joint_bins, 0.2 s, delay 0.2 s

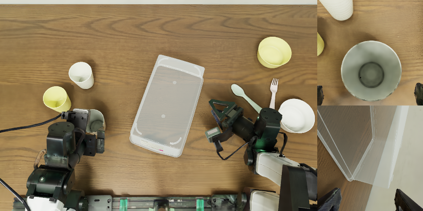R joints -6 82 11 42 -46 -118, 298 -166 91, 69 63 -36, 21 30 93, 54. L joints -7 35 21 -31 1 0, 225 225 113, 69 -8 -72, -11 -99 -1, 92. Camera 35 16 889, 32 -1 -95, 0 -100 1

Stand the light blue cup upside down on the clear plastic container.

127 120 133 115 124 157 255 129 152 123 157 129 128 254
